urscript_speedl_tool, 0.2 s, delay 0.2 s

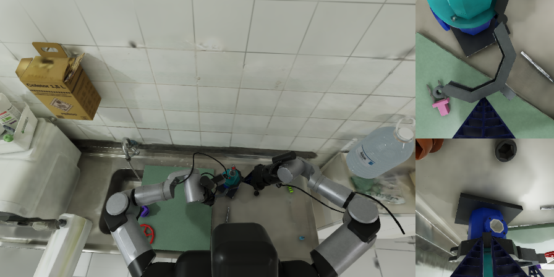R 170 1075 353, -48 87 11, -22 0 -98, 12. L -8 1069 281, 25 96 14, 52 -1 -85, 0. Camera 1170, -1 88 48, 100 1 0

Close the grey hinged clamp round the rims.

speedl(in_tool([-0.001, 0.000, -0.002, 0.00, 0.00, 0.00]), a=5) # right
rq_move(255) # right
speedl(in_tool([0.025, -0.049, 0.009, 0.00, 0.00, 0.00]), a=5) # left
rq_move(255) # left
